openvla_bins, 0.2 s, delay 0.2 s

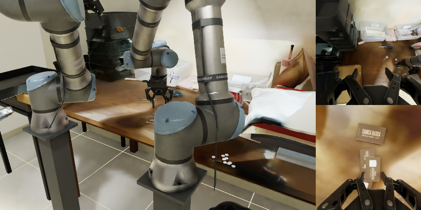R 9 7 1244, 2 92 39, -99 -5 15, 60. L -307 -422 1229, 27 66 70, 83 22 -52, 88. Camera 520, 0 -92 -40

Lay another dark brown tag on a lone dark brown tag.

128 128 128 128 128 128 174 128 128 128 128 128 128 255
